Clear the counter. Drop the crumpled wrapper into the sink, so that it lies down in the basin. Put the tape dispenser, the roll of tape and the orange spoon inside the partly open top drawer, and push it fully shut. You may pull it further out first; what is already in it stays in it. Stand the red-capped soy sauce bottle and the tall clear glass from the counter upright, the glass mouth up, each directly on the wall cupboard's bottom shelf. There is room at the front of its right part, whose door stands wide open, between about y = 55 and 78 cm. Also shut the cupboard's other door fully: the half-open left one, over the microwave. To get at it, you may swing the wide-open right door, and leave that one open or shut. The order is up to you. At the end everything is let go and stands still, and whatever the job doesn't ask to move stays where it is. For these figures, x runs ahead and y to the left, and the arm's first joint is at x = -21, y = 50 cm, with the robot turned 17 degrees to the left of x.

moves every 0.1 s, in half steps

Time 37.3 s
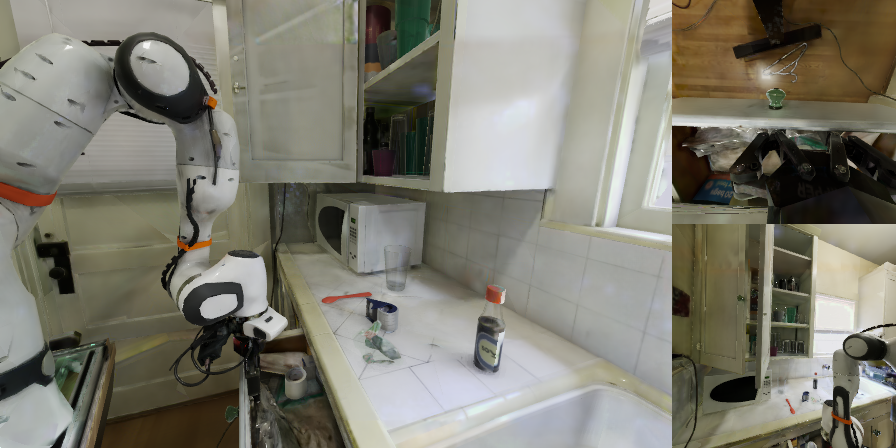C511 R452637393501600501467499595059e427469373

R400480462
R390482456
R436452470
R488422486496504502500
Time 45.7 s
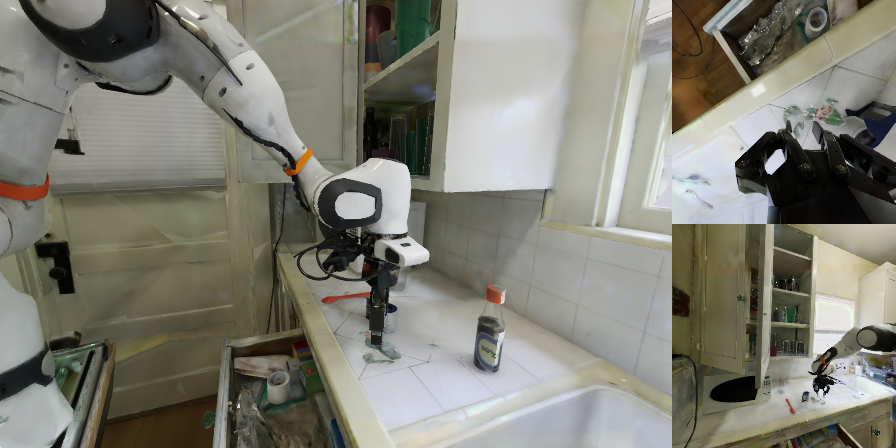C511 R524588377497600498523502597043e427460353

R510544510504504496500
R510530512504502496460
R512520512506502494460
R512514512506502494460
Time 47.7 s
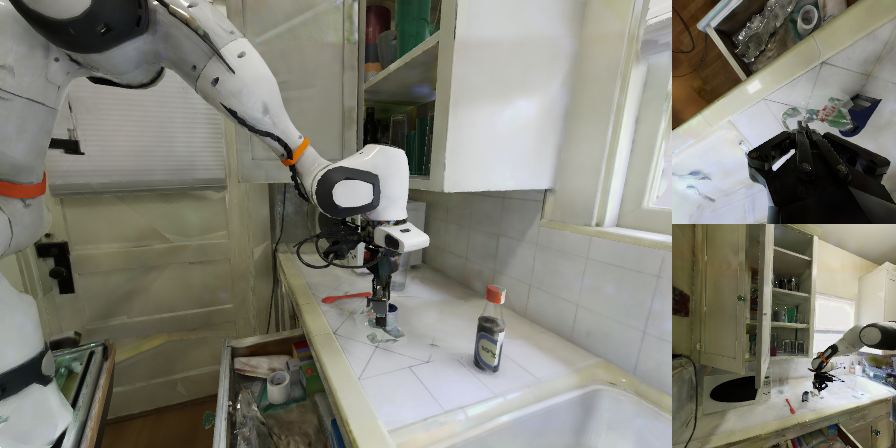C511 R526582379502600501525498597004e424457353

R484442488
R484466486496500506496
R484474486496500506496
R486474486496500506496
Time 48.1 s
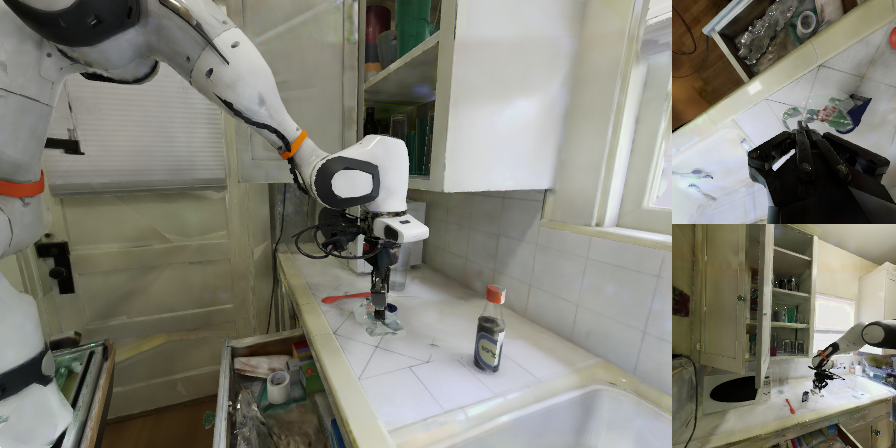C511 R525578379501600502525498597003e422456352

R490474488
R494476492
R498482494
R500492496
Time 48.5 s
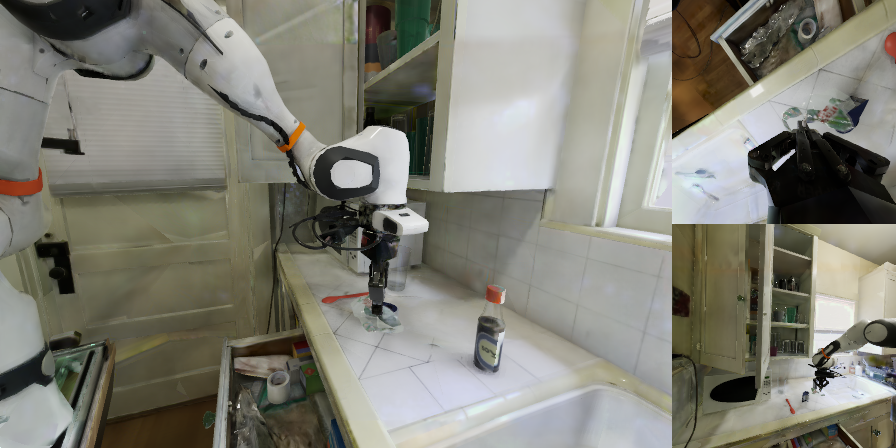C511 R523575378499600501525499597003e420455351

R502500496
R504504498
R504506500
R504506500
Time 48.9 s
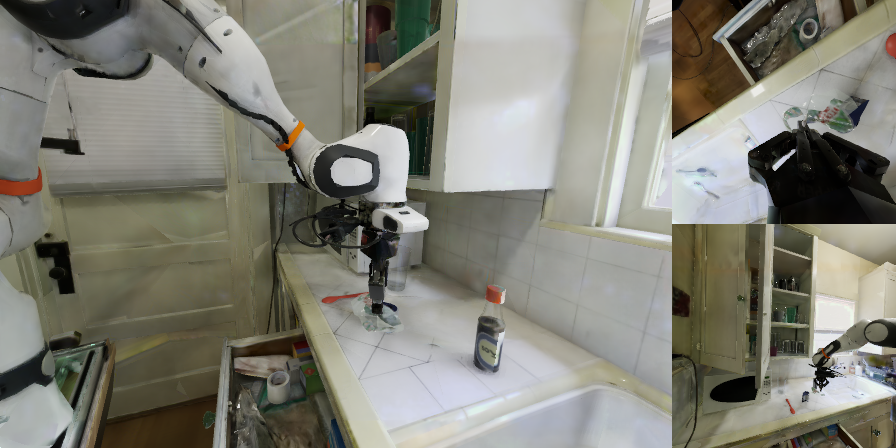C511 R523574378499600500524500597003e420454351

R504506500
R504506500
R504506500
R504504502
R504504502
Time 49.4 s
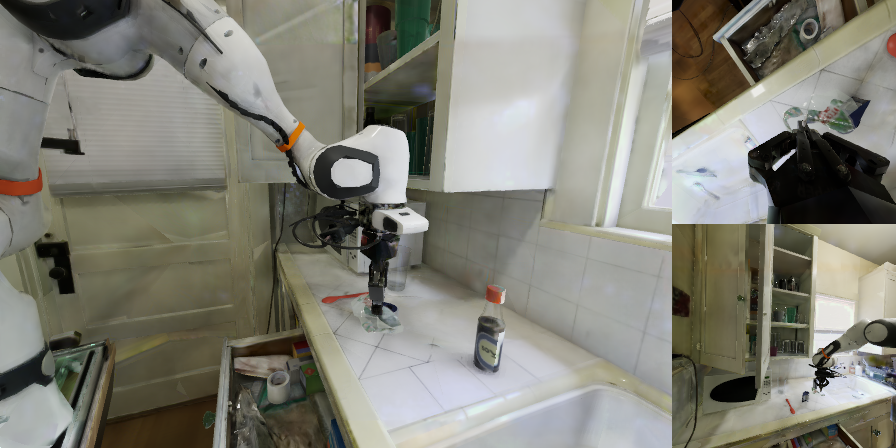C511 R523575377499600500524500597003e420455351

R504502502
R504500502
hold
hold
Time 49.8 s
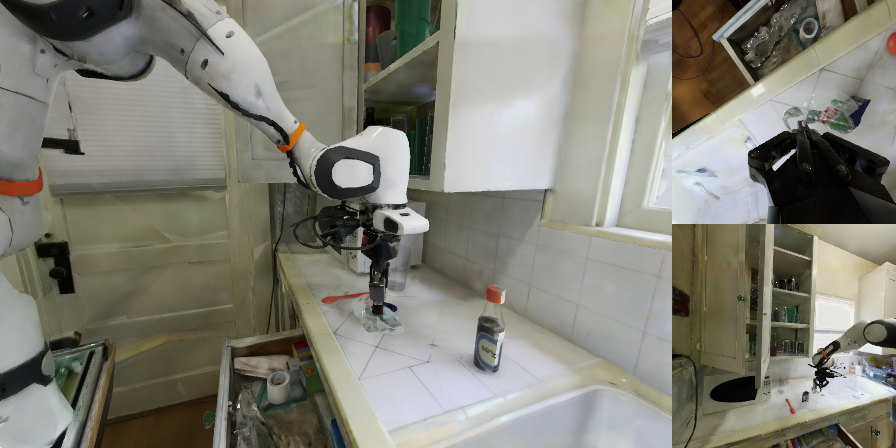C511 R524575378499600500525500597002e420455351

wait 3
R484500474
R470500448
R454498424500498498497
R452496430
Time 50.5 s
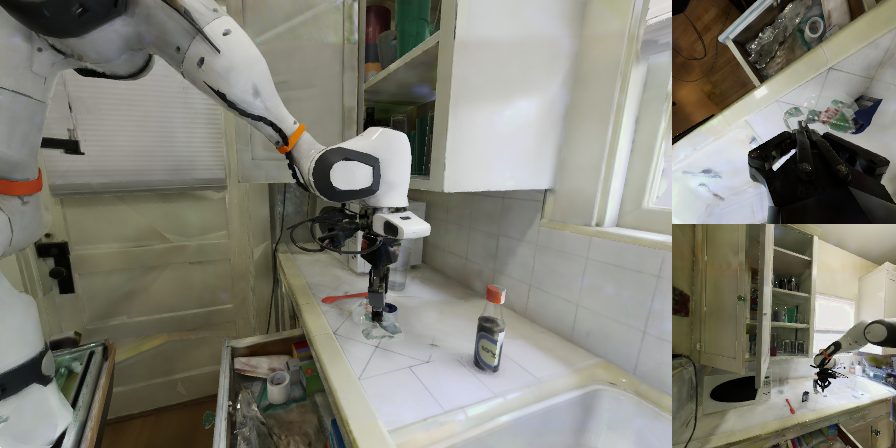C511 R523576373498600499526502597002e420455351

R458490422502494492497
R468486416504492490497
R474486404504492488497
R476488420504492490497
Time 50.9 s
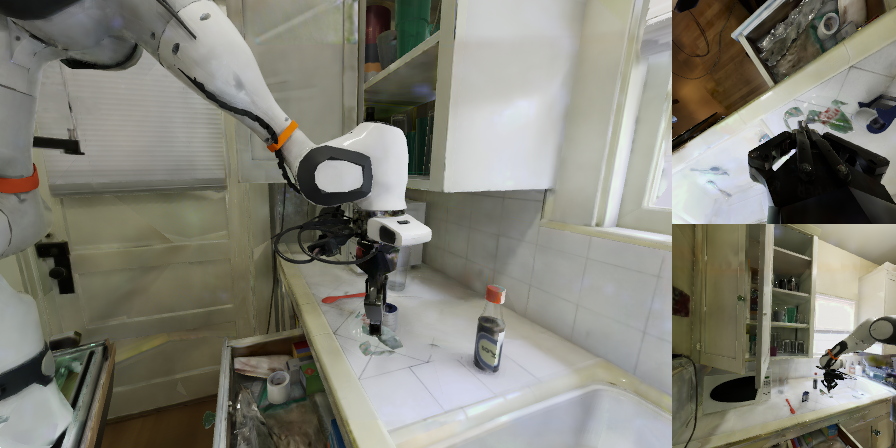C511 R520576362500600498526502597002e417452347

R488490420502492490497
R500490420502490490497
R510492414502490488497
R508492428502490490497
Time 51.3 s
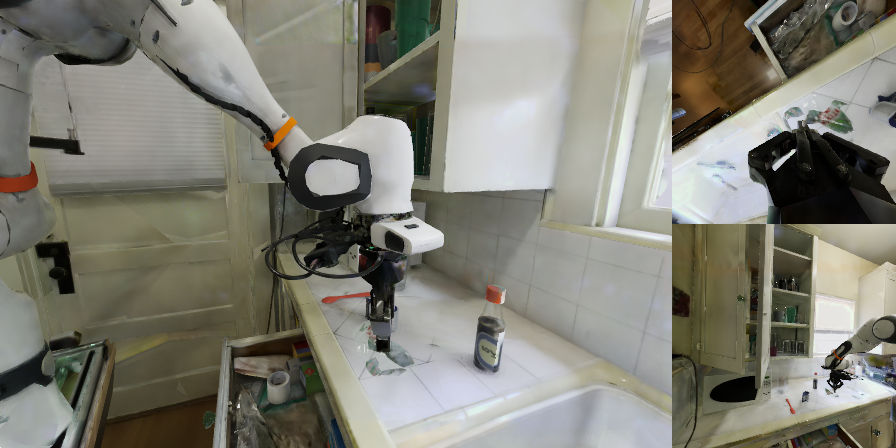C511 R522575348504600498524501597002e416451344

R518494428502490490497
R530496432502490490497
R542498426502492490497
R540500440502494492497
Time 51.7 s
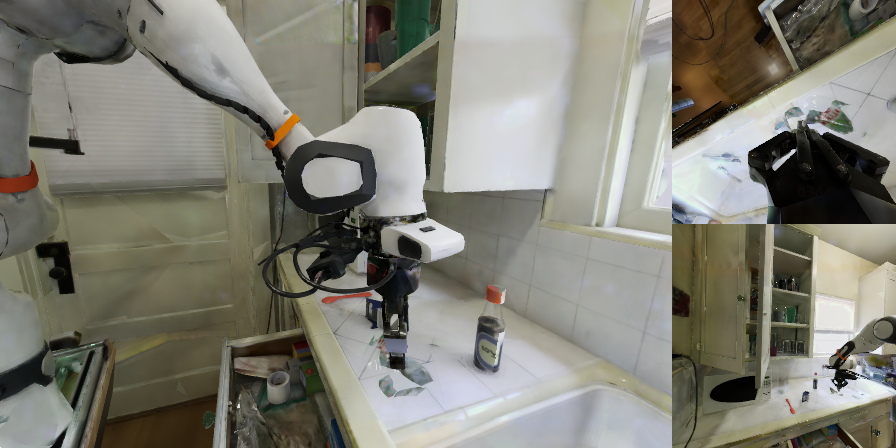C511 R526574337508600497522502598002e417451342

R554502442504494492497
R568504446504494494497
R580504444504494494497
R570506454504494496497
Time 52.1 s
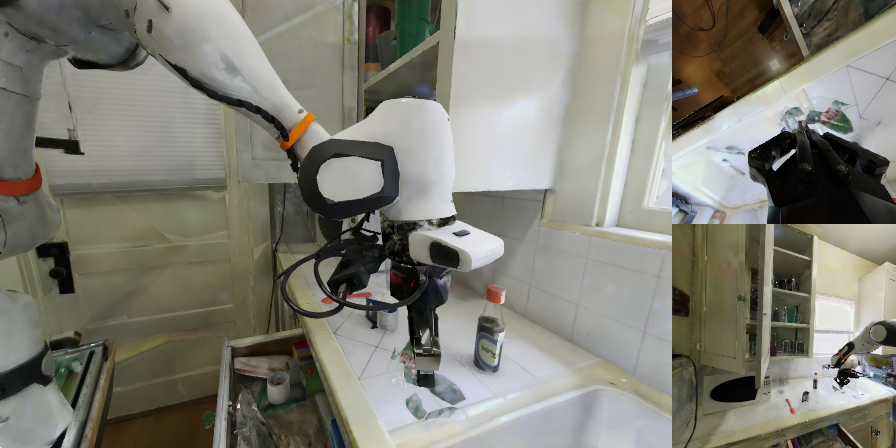C511 R534573329511599496521502598002e421454340

R572508456506496498497
R576508458506496500497
R584504454506496500497
R570504464506496502497
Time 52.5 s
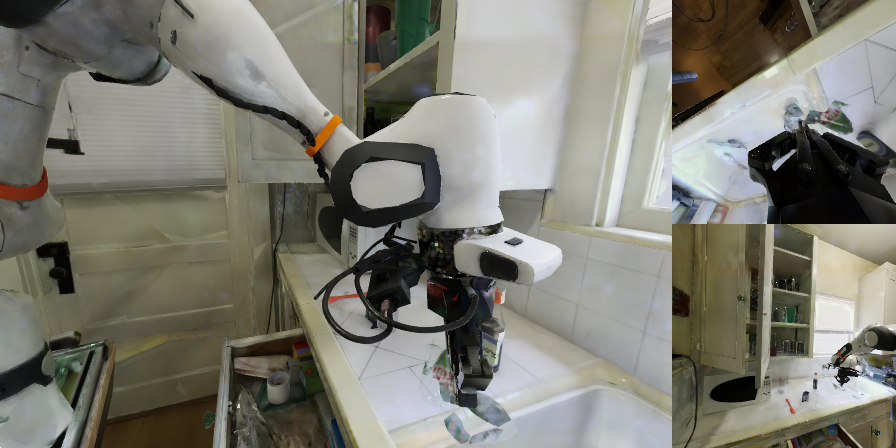C511 R544574322512599495521502598002e429459339

R572510462506496502497
R576518462506494502497
R584522458508494502497
R572522466508494502497
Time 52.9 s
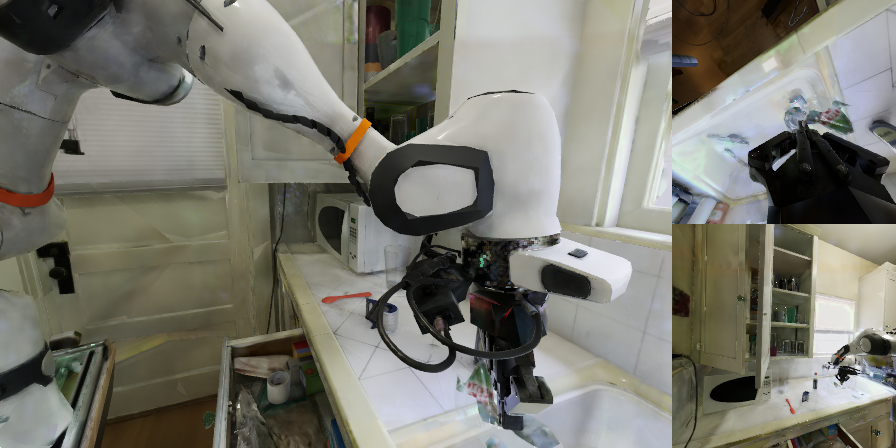C511 R554575315512599495521503598002e436467338

R570536466508496500497
R568550468508496500497
R570562468508496500497
R558554476510494500497
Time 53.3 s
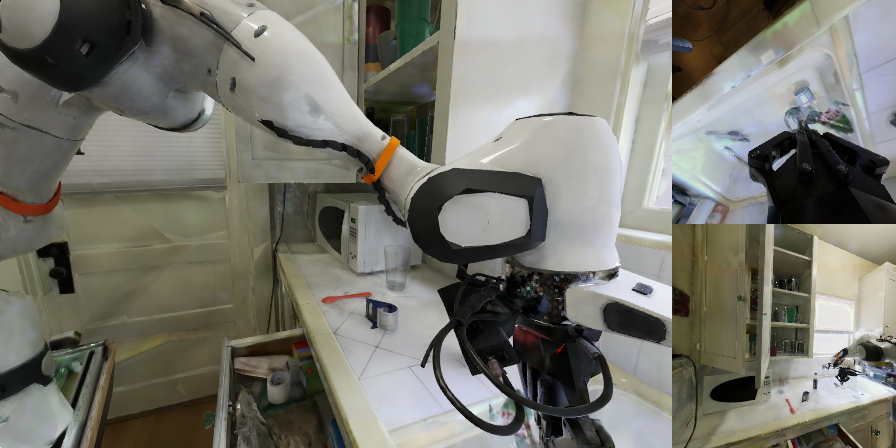C511 R563582309511599494521503598002e444476336

R550564480510494500497
R542572484510494500497
R538580486510496500497
R532570488510496500497
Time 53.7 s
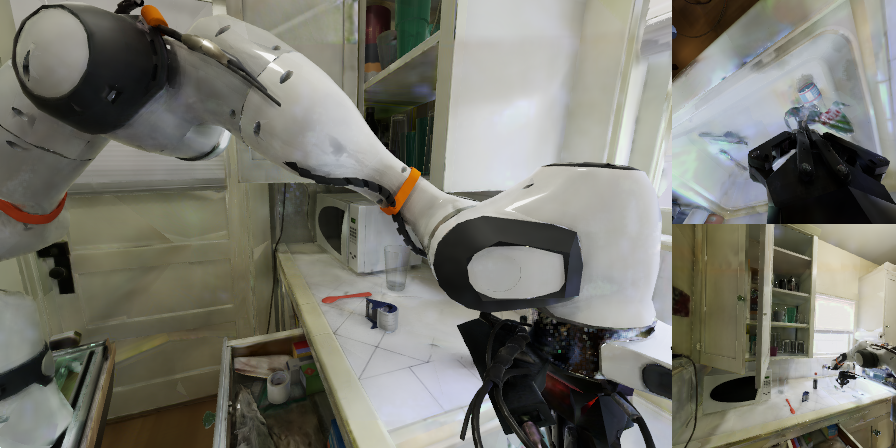C511 R567592306510599494521503598002e450485333

R528564492510496498497
R524556494510496498497
R522548496510496496497
R520540496508496496497
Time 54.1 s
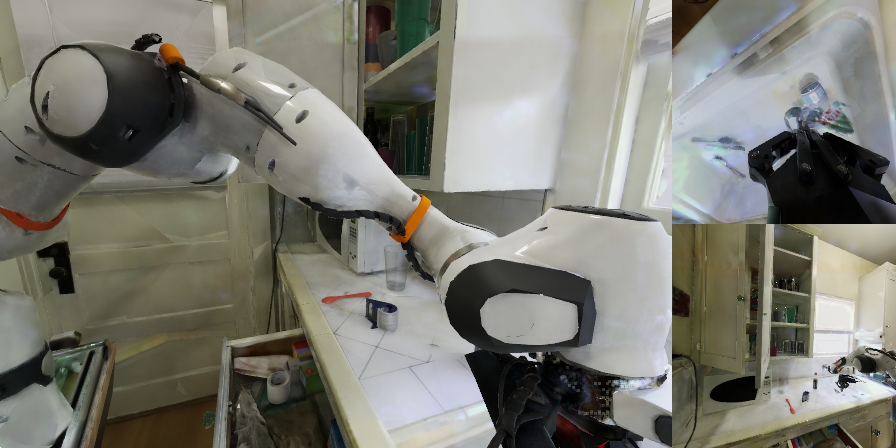C511 R569600305509599494521503598002e453492332

R520534498508494496497
R520528498508494494497
R518524498510496494497
R516522498510496494497
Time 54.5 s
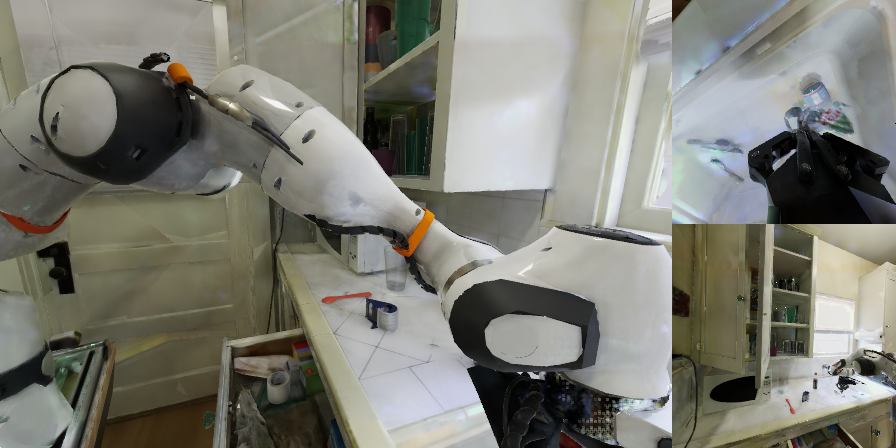C511 R569605304509599494521504598002e454496332

R516522498510496494497
R516522498508496494497
R516518500508496494497
R516512500508496494540
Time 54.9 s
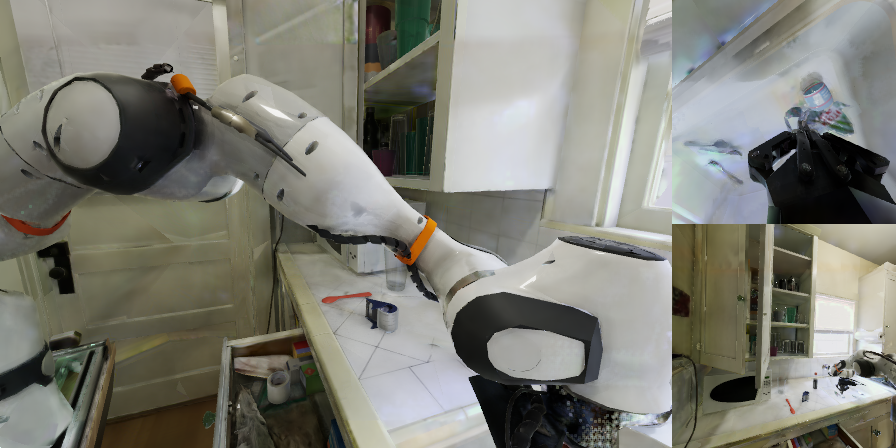C511 R570608304508600495521504598003e455499331

R514506500508496494540
R514504500508496494539
R512502500508496494530
R512502500508496494521
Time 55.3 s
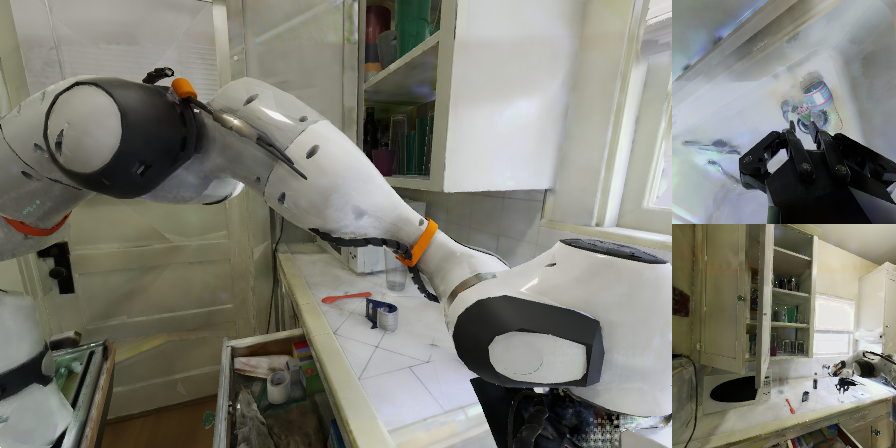C511 R571608304509599495520503598036e455499331

R510502500508498494512
R506502500506498496500
hold
hold
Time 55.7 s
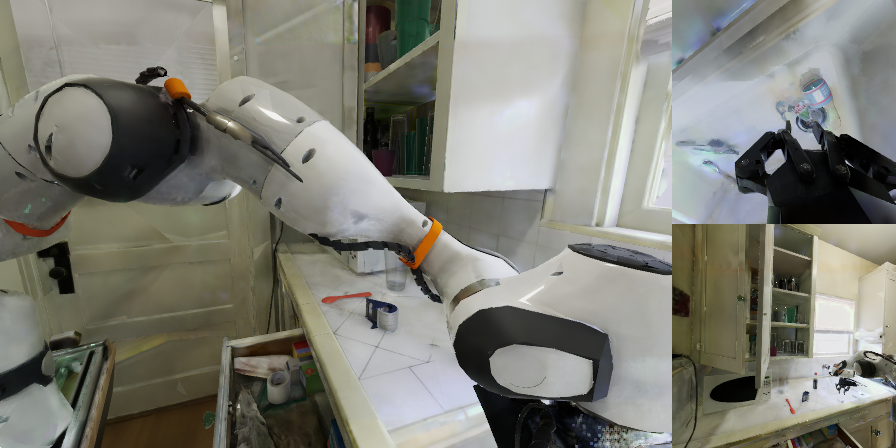C511 R572608303511599499519499598044e455500329

hold
hold
hold
hold
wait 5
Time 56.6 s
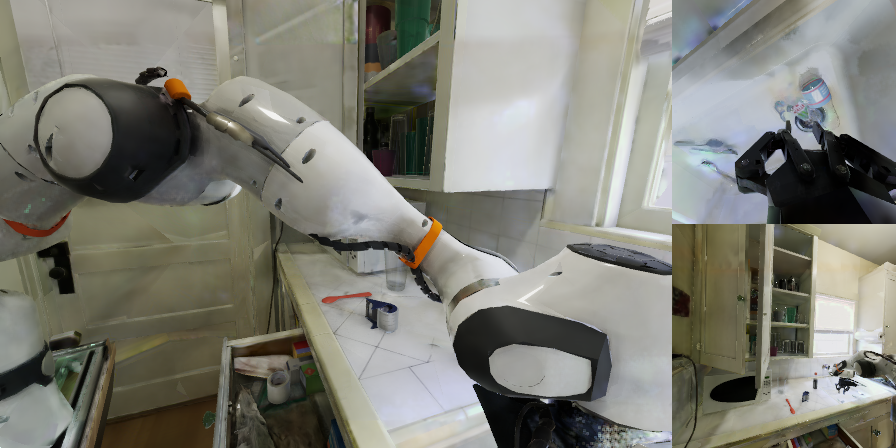C511 R572608304511599499519499598044e455499329

R496456506498500500540
R492410514498500500540
R482376538498502500538
R466356558500502504528
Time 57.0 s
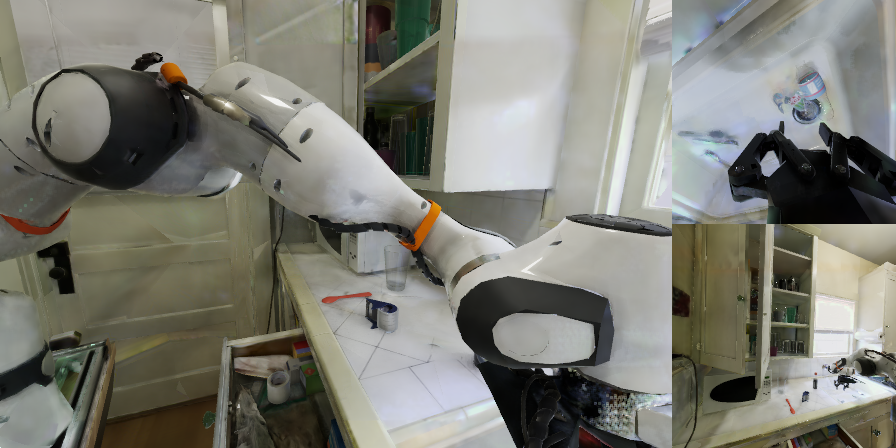C511 R575599307515599499517499598069e454495331

R442382576500504508519
R426414584500506510510
R416442584498508510500
R424470554498508510500
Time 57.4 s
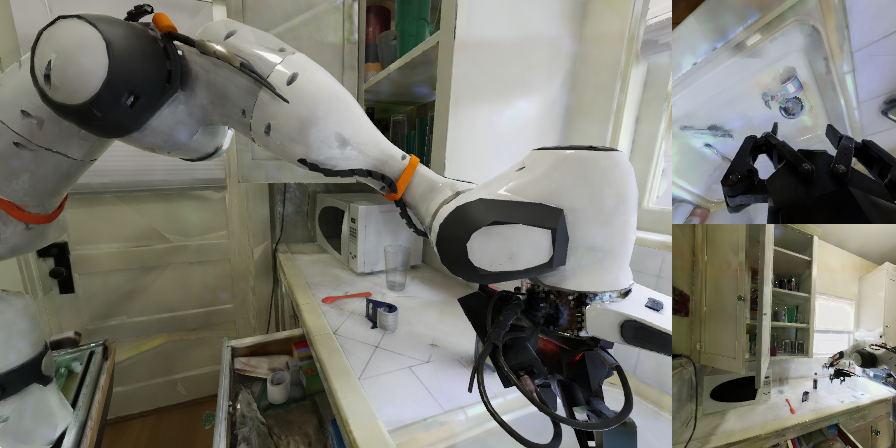C511 R572585320515599500517497598084e449484337

R426482552496508508500
R428486554496508506500
R428486566494506504500
R438486550494506504500
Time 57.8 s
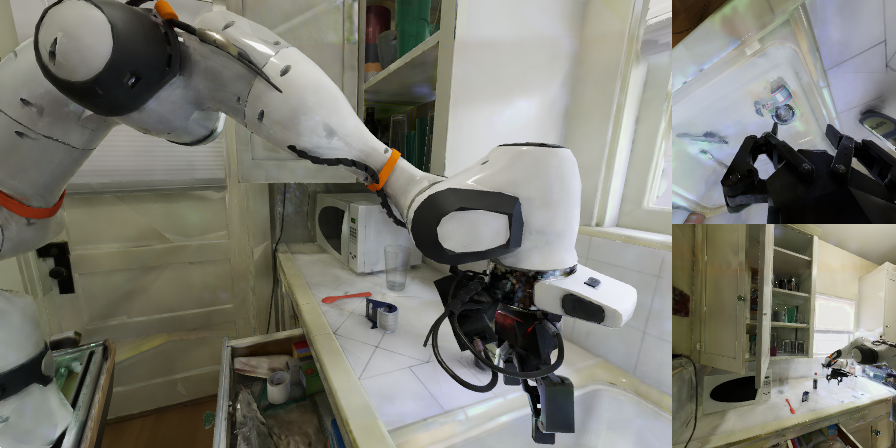C511 R566585330513599501519497598084e446478341

R438484554494506504500
R438484556494506502500
R436484566494506502500
R442484548494506502500
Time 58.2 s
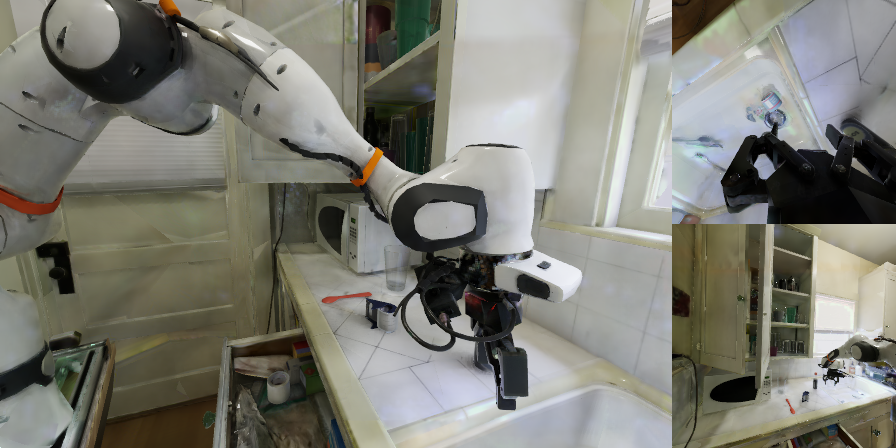C511 R562584341512599500519497598084e443474346

R442484552494506502500
R440482554494506500500
R436482564494508500500
R444484546494506500500
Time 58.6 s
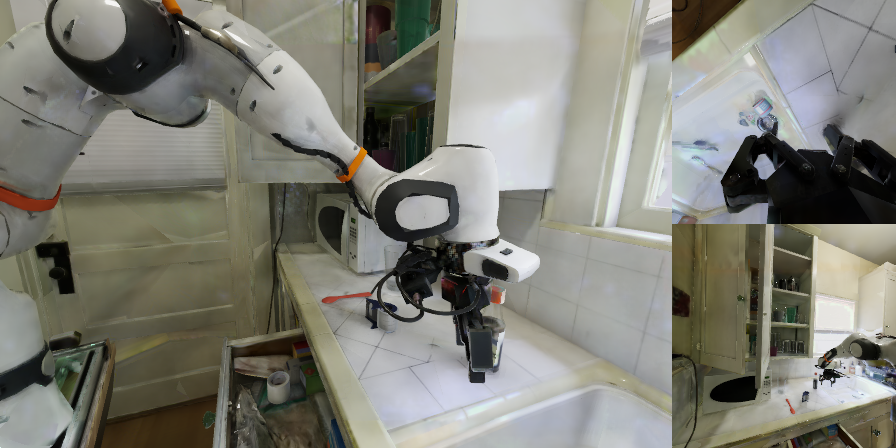C511 R557583352513599500521497598084e439471350

R442484550496506502500
R442484552496506502500
R440484560494506500500
R448484544494506500500
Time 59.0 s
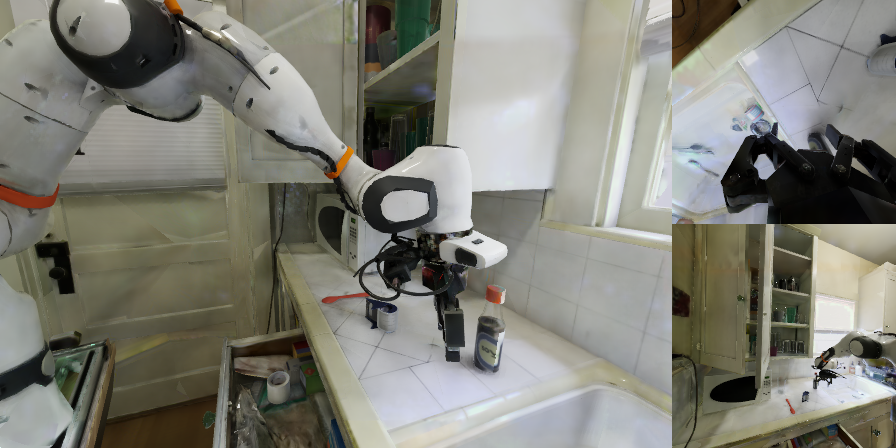C511 R553583362512599500521497598084e436469353

R446484550494506500500
R444484552494506500500
R442482562494506500500
R450484544494506500500
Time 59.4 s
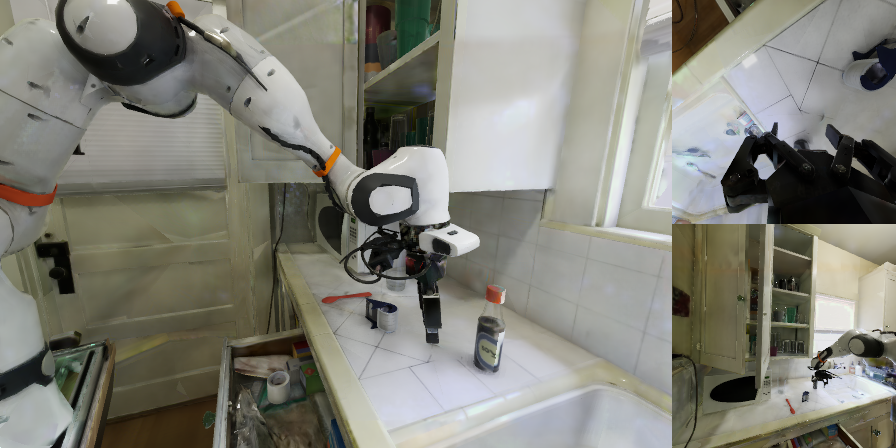C511 R549582372512599499522498597084e434467356

R448484546496506500500
R448484548496506498500
R444484558494506498500
R452484542494506498500
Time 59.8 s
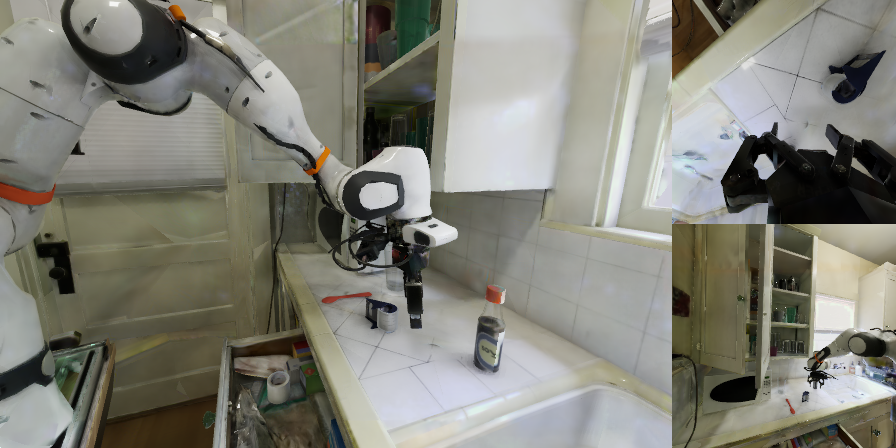C511 R544581384512599499523498597084e431465360

R450484548494506500500
R450484550496506500500
R448484552496506500500
R452484540494506500500
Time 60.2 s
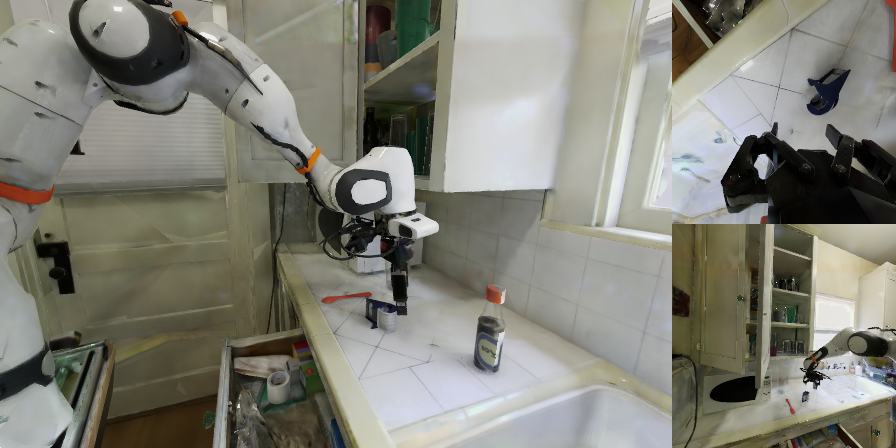C511 R540581394512599499524498597084e428465363

R454484534494506500500
R458486526494506500500
R460486520494506500500
R462486514494504500500
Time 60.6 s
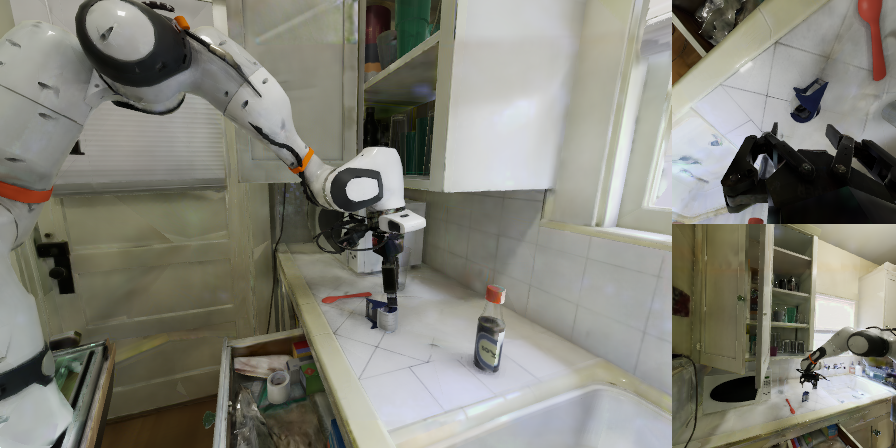C511 R537580402513599499525498597084e427464365

R464486508494504500500
R468486502496504500500
R468488498496504502500
R470488498496504502500
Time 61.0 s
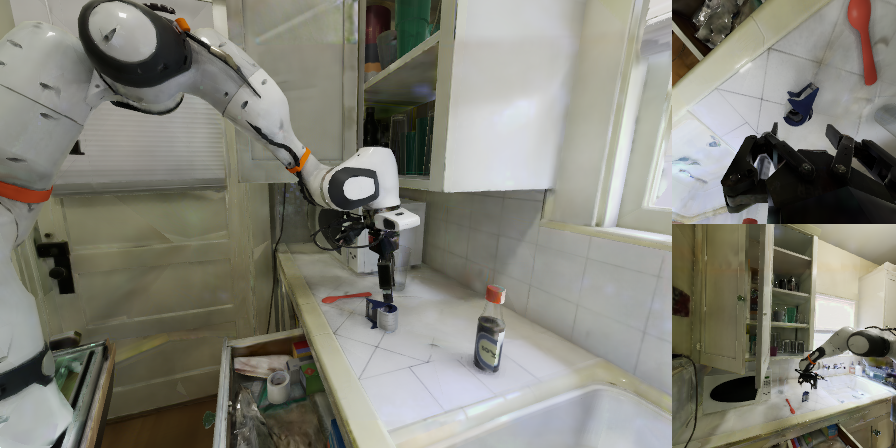C511 R535580405513599499525498597084e426464366

R468488500496504502500
R468488502494506502500
R470488498494506502500
R472488492494504502500
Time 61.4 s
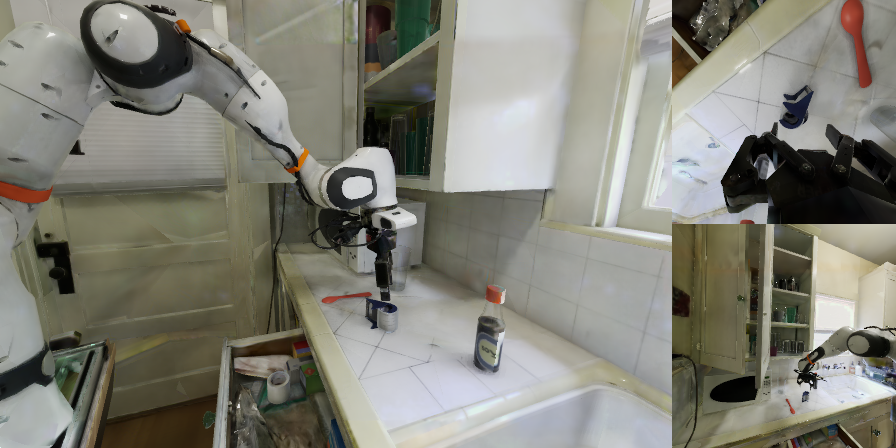C511 R534580408513599499525497597084e426464367

R476488486494504502500
R478488482494504502500
R478488480494504502500
R478488480494504502500
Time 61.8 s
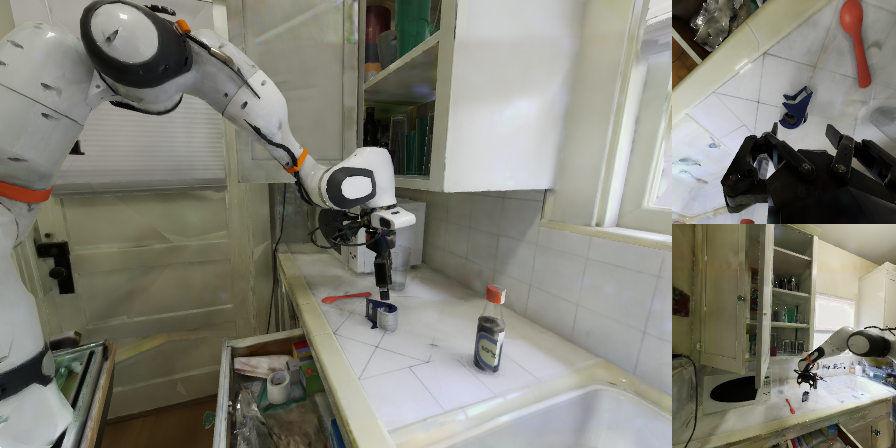C511 R534580407514599498526498597084e425464367

R478488484
R480490488
R486494494
R492498498
